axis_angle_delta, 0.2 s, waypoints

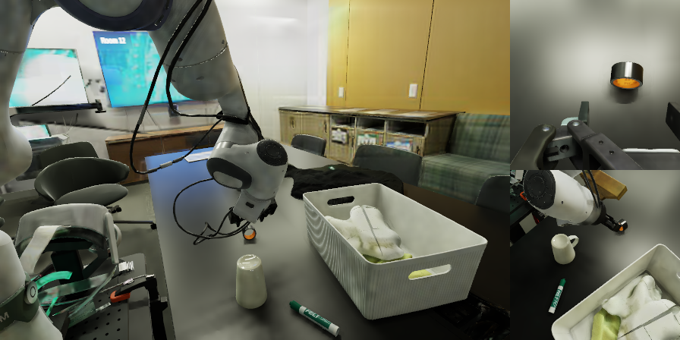R 507 246 110, 3 61 -79, 100 -4 0, 75. Camera 278 -429 508, 34 89 -30, 93 -37 -6

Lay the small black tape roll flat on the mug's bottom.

position: 1.4 2.9 -4.0; rotation: 0.98 0.01 -0.19 7.5; gripper: 7.5
